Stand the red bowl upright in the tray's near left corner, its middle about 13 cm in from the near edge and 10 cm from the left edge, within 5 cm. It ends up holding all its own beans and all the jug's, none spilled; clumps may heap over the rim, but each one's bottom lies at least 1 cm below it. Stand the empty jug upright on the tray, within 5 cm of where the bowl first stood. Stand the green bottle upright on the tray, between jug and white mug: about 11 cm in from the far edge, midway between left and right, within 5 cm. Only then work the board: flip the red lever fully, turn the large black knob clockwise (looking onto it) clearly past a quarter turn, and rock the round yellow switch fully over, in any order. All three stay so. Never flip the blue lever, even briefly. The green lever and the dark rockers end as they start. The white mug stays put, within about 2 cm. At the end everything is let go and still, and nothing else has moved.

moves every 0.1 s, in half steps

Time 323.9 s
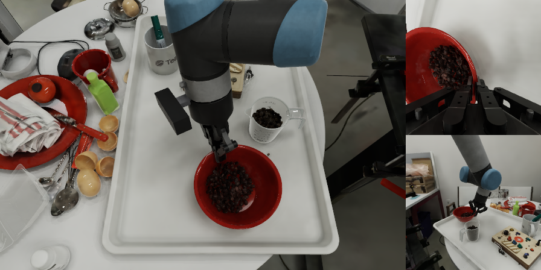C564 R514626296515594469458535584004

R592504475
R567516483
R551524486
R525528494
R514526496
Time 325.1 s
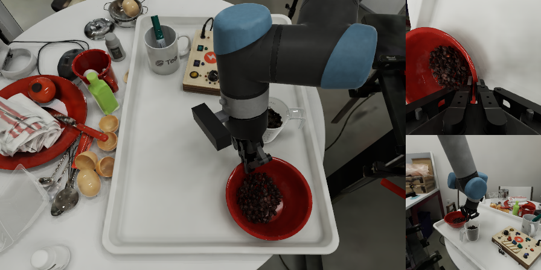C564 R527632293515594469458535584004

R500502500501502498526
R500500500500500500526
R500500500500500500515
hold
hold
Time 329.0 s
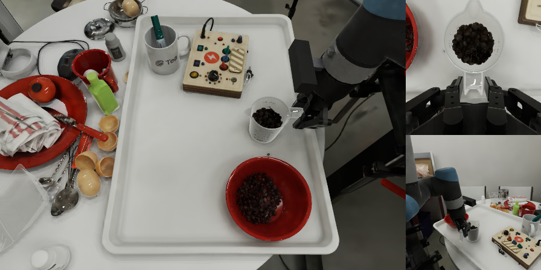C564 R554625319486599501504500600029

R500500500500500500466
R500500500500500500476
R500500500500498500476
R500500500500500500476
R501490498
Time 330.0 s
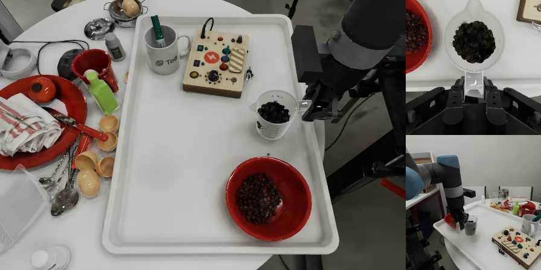C564 R556613315498600500504500600024

R511414427498500457490
R510422410498502451490
R514440395498502446490
R513452392500502447490
R515468393498502446490
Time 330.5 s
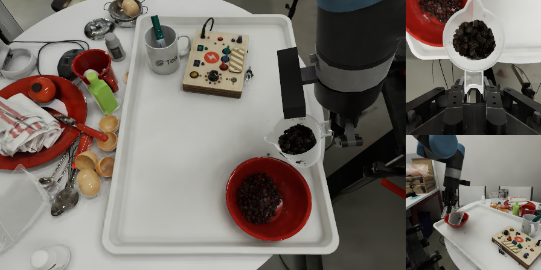C564 R559598294537593498506500600024

R514478395498502444490
R513488409496502450490
R510492423498500459490
R508496448497500473490
R504496463500500483490
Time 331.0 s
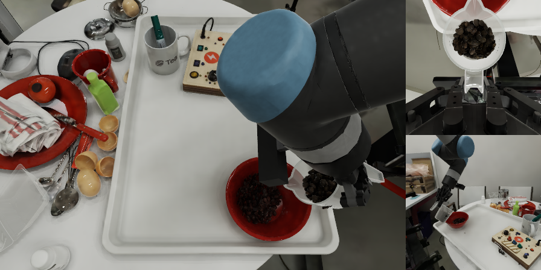C564 R562596276565576496507499600024

R502498484498500493490
R500498494
hold
hold
hold
R496500501500500494490
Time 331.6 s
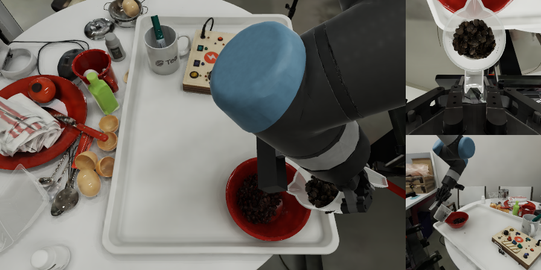C564 R562596275567574496507500600024

R492498499500500489490
R478498501500500477490
R472496501499500468490
R457500502496500450490
R450502504495500441490
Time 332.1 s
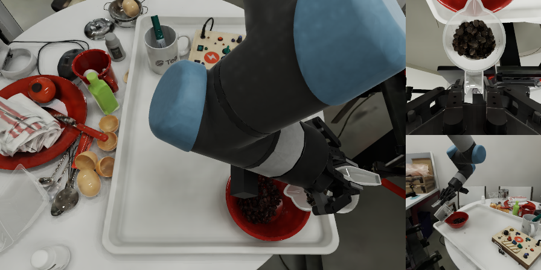C564 R556595275583555495506499600024

R443504505495500435490
R447506505497500437490
R454504503497500444490
R458502504496500450490
R464498504496500456490
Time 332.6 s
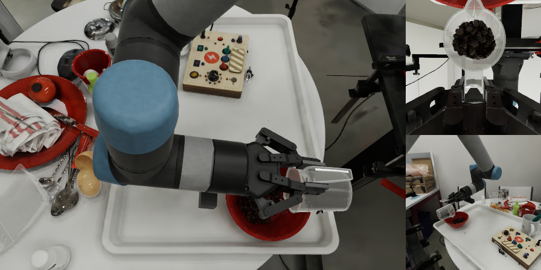C564 R545596276599512494506499600024

R467498503497500461490
R470496502496500463490
R467496503496500463490
R467496503497500461490
R467496503499500461490
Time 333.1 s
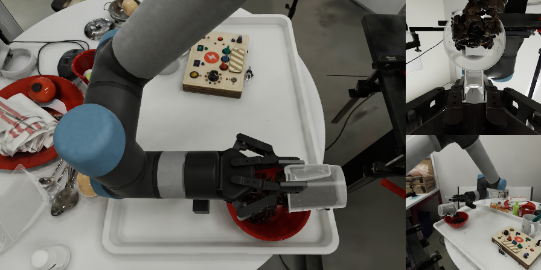C564 R538594276598482494506500600024

R475498504499500472490
R482500504498500480490
R492500504499500491490
R496500501
hold
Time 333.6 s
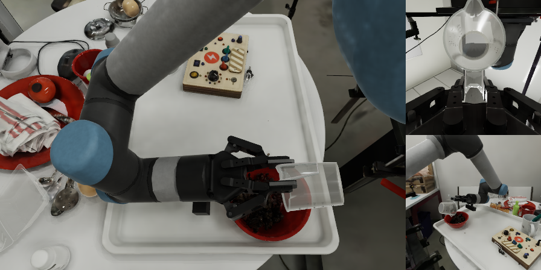C564 R535594277595471494506500600024

hold
hold
hold
hold
R497494501499500496490
R493486502499500491490
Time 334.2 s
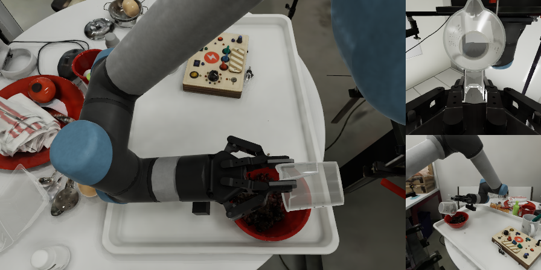C564 R534594277595469494506500600024

R484470503500502483490
R478458503497502478490
R480462502499500478490
R487474502499500485490
R496488501500500494490
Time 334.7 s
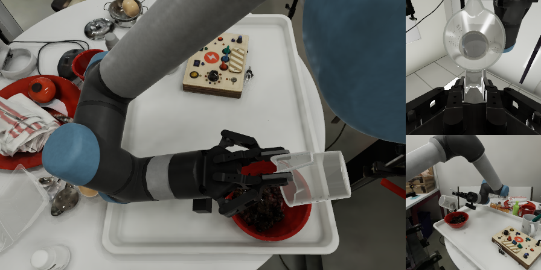C564 R531586277590457494506500600024

R498496499
hold
hold
R497502501501500509490
R497504503502500518490
R491508507504500544490
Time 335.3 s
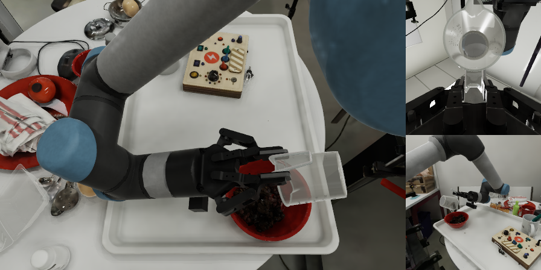C564 R530587277593463494506500600024

R485510512503500563490
R477512517505500582490
R472512518505500589490
R465514520508500592490
R461514520506500591490
